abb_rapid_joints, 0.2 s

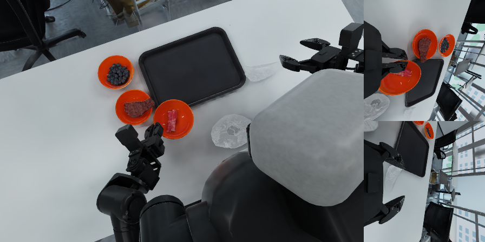R joints 19 -6 -27 -154 18 71 59, 372 -332 195, 78 21 -59, 26 -97 -1, 92. L joints 43 22 22 -150 74 58 29, 287 211 105, 64 -26 -72, 0 -94 34, 4. Camera 130 157 884, 17 -6 -98, -34 -94 -1
T_ROB_R: MoveAbsJ [19.5,-6.4,-26.9,-153.8,18.3,71.5,59.0], vmax, fine, tool0;
T_ROB_R: g_MoveTo 92.4;
T_ROB_L: MoveAbsJ [43.0,22.0,21.8,-150.4,74.1,57.7,28.6], vmax, fine, tool0;
T_ROB_L: g_MoveTo 4.4;

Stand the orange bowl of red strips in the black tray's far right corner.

T_ROB_L: MoveAbsJ [37.1,21.2,16.7,-148.6,75.3,58.9,34.6], vmax, fine, tool0;
T_ROB_L: g_MoveTo 0.0;
